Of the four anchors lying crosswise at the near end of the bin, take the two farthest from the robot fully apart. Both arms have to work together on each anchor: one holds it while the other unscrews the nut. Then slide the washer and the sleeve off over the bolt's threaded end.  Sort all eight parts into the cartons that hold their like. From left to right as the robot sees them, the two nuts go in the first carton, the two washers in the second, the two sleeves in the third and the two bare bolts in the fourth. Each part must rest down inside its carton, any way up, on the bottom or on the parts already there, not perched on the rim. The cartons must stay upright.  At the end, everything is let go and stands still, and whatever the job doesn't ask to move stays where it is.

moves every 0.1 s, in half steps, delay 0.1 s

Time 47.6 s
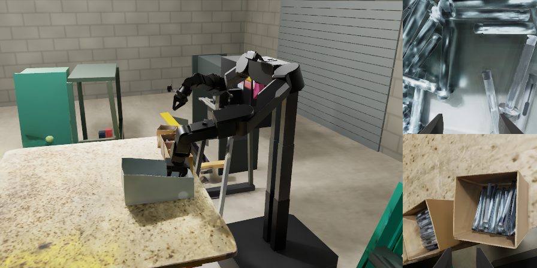C519 R459648773449574457510555583019e527622851 L467687620478597510595519525044e543607621

L498528506
L495520513
L496514518
L498510518
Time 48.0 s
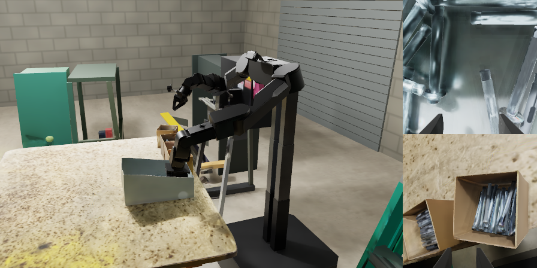C519 R459648773449574457510555583019e527622851 L467691618479597509595518526044e540608624

L498508518
L496506518
L496506518
L496508518
L497506516
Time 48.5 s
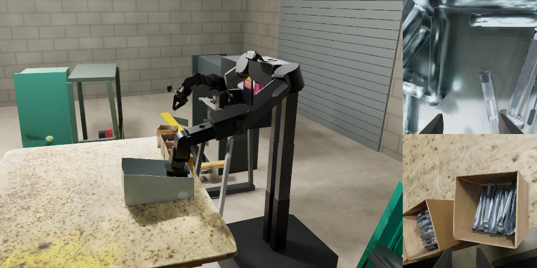C519 R459648773449574457510555583019e527622851 L467692619479597509595518526044e539608625

L499504508
L503504503
L502504501
L501504503
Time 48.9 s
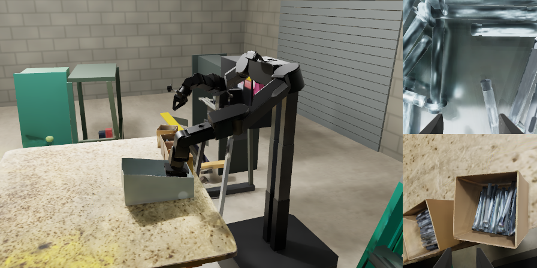C519 R459648773449574457510555583019e527622851 L467692620479597510595518525044e539608625

L502504501
hold
hold
hold
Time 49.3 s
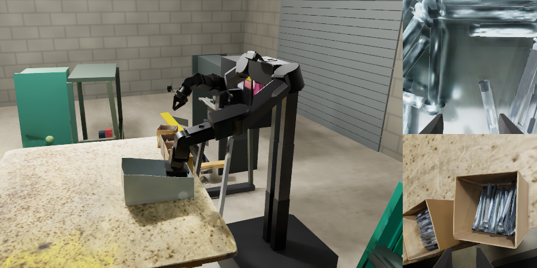C519 R459648773449574457510555583019e527622851 L467692620479597510595518525044e539608625

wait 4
L502502501
L504504501
L505510504
L508512503
L506514500
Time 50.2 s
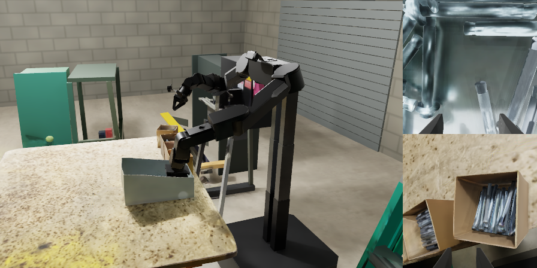C519 R459648773449574457510555583019e527622851 L468695620480598509595517525044e539609626

L506516500
L504514499
L503514499
L501510498
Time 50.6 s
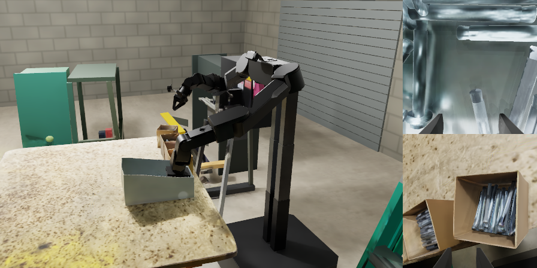C519 R459648773449574457510555583019e527622851 L468697621479597510595518525044e539611626

L501508498
L499504496
L498500495
L498500495
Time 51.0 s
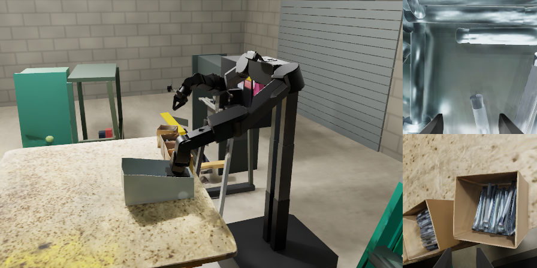C519 R459648773449574457510555583019e527622851 L467698621479597511595518525044e538611627

L498500495
L499500496
L499500496
L499500496
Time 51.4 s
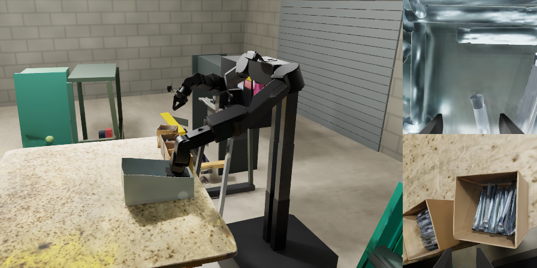C519 R459648773449574457510555583019e527622851 L467698621480597511595517525044e537610628

L499498496
L499500496
L499500496
L499500496
L499500496
L499500496
L499500496
L499500496
L499500496497500501470
L499500496497500501470
L500498500500500500483
hold
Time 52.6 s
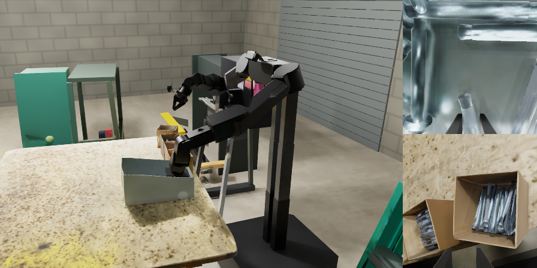C519 R459648773449574457510555583019e527622851 L467698620479597509595518525013e537610628

hold
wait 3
L501500498
L498502499
L498506499
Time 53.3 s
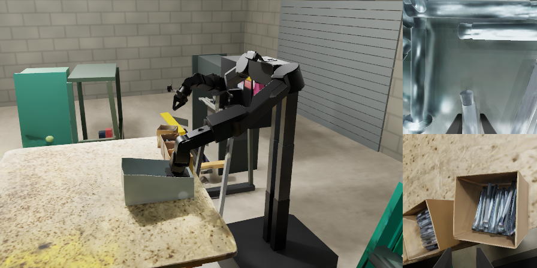C519 R459648773449574457510555583019e527622851 L467698620479597509595518525014e537610628

L499508497
L501510498
L497508501
L499508502
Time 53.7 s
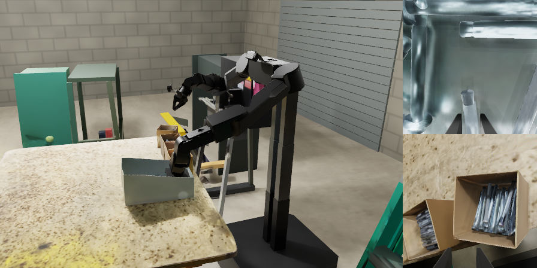C519 R459648773449574457510555583019e527622851 L467698620479597510595518526014e537610629

L499508504
L499508504
L499508504
L499508504
L501508504
L499508504
L499508504
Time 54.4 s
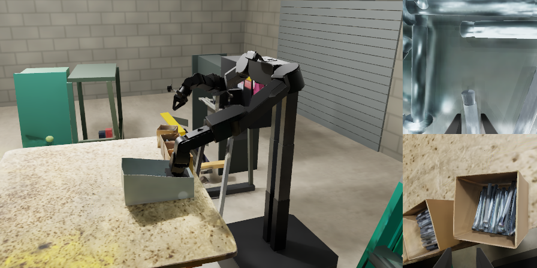C519 R459648773449574457510555583019e527622851 L467698620479597510595518526015e536610629

L499508502
L499508504
L499508504
L501508504
L501508504
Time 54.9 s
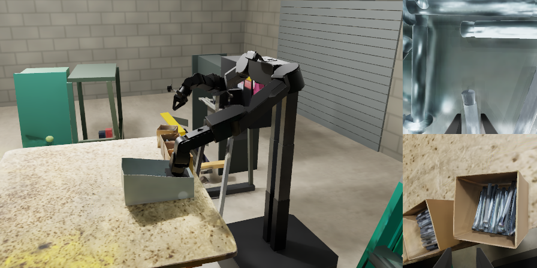C519 R459648773449574457510555583019e527622851 L467698620479597510595518526015e536610629

L499508504
L501506504
L501502503
L501502504500502500486
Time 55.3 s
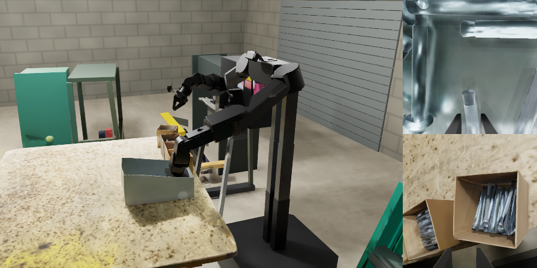C519 R459648773449574457510555583019e527622851 L467698620479597509595518525015e536610629

L501502503501500498486
L504502499501500498492
L501502503500500500493
L499500504500500500493
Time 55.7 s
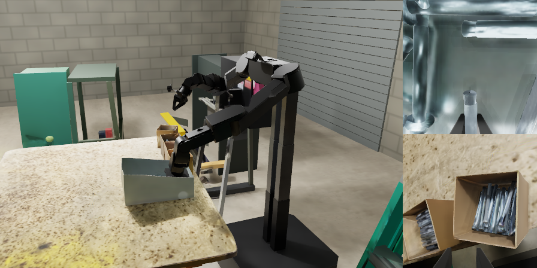C519 R459648773449574457510555583019e527622851 L467699620479597509595518525009e536610629

L502502501
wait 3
L497496501
L496490499
L488470498
L477452494
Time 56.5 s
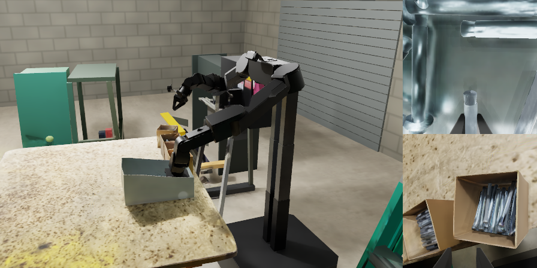C519 R459648773449574457510555583019e527622851 L467698620480598509595517525009e536610629

L460424492497500508493
L453402490494500511493
L460394499496498528493
L471390498494494542493
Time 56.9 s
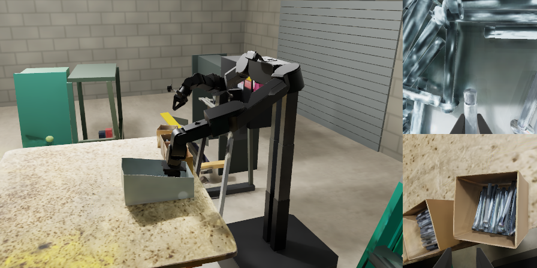C519 R459648773449574457510555583019e527622850 L462688620478597506594520526009e537606627

R503500480497498501511 L496398499502486549493
R506498460492496504511 L507414517512476549493
R512494413485488507506 L505424523528460540493
R522500372478484507500 L504426514544446532493
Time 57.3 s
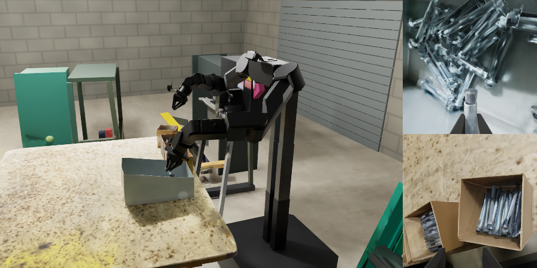C519 R459646767448571453507558581029e524625846 L462670621448585503575544549009e560617612

R525496350476480507500 L504432495545442529493e566578504
R526494348478480507500 L512442489544442524493e561578513
R523492357480482510500 L510442495548440525493
R525494363478482507500e477568403 L507434505548440527493
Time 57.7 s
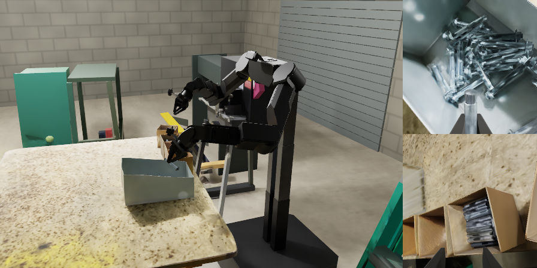C519 R462645743449562440496568573029e518636834 L463661618435576502540533586009e571631613

R525496363478482507500e483566398 L502434518549444528493
R524496354476482507500 L501438522549450528493
R519502356479484505500 L503446516558456527493
R518504360481484506500 L505450510567458528493
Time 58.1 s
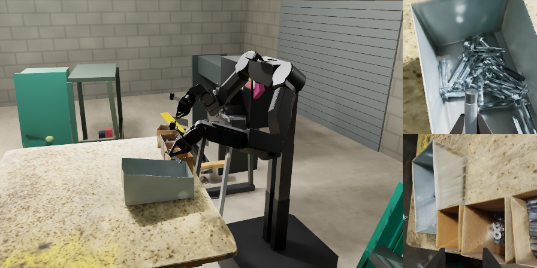C519 R467642717453547425481577561029e514647815 L465652618424565497496500600009e576644621

R518504360481484506500 L506462502569462526493
R518506358482484504500 L504466506575468528493
R516506357482484504500 L506470500574468526493
R516506357482484504500e506526386 L507470498569468526493
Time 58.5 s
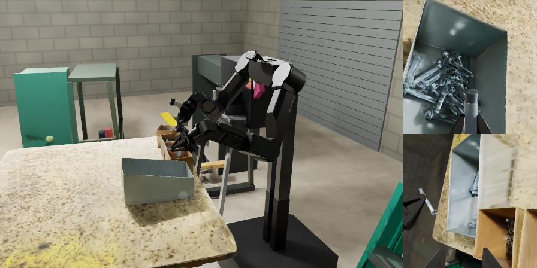C519 R472639686461529413467584543029e512654794 L466647618413549506473442577009e575657636

R516510366483486505500e511522391 L506468500571468527493
R517512366485486501500 L509468499575468527493
R512514371486486504500 L508468496571468527493
R505510370485486505500 L508468494565468525493e456518595
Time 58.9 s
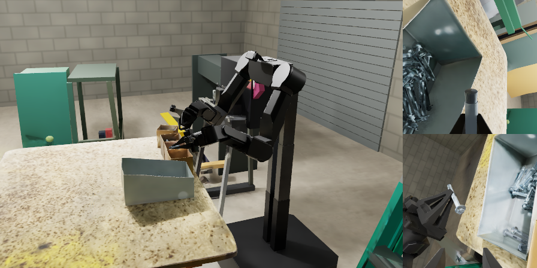C519 R475638664469516406459587528029e513656777 L468644618406533507471411536009e571663650

R497518382488488504500 L505470498548478521493
R490524395490488503500 L501466498532484518493
R485526427495492502500 L499466491515490512493
R486528450498496499500 L498466493503496510493
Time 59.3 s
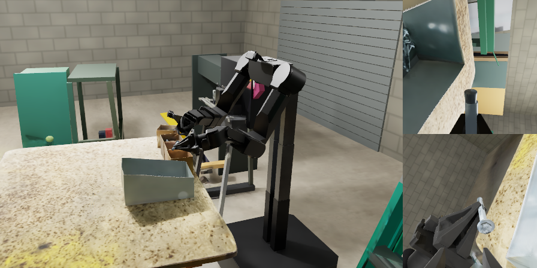C519 R474637642478502402451586512029e511652762 L469644618403523501477403501009e566666664

R495522473 L497476497500500506493e500496489
R502516484 L497478497e500496489
R508504488 L500482494
R510500489 L501484490
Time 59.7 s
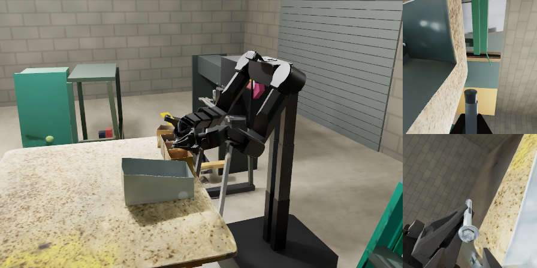C519 R472640641478502402452587513029e510651759 L468642619402520502480402500009e566666664

R508500488 L501486490
R508500488 L501488492
R508502490 L500490494
R505500493 L499494497
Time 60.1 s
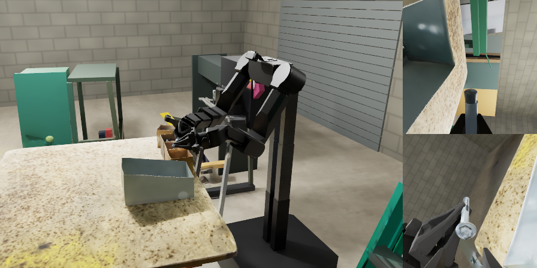C519 R473639640479502402452587512029e510651758 L469641618402520501480402501009e566665664

hold
hold
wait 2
R499500496499500497500
R499500491
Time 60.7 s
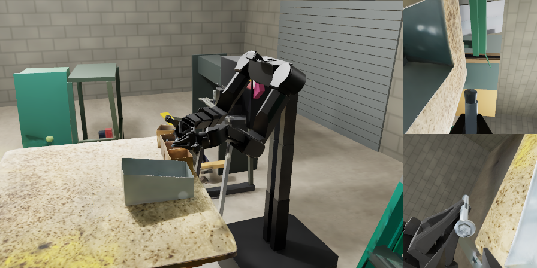C519 R474640639479502402452587512029e510650757 L469640618402519501481402501009e565665663

R496498482496500492500
R492498474496500488500
R489500471497500490500e485476476
R486500474496500492500e481472481
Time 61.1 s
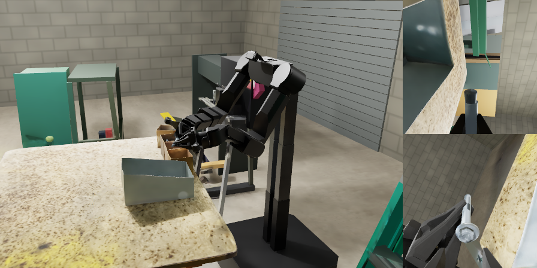C519 R474639634480499402458590508029e510649753 L469640618402519501481402501009e565665663

R488506487
R492514493
R501510496
R503504497e496494501
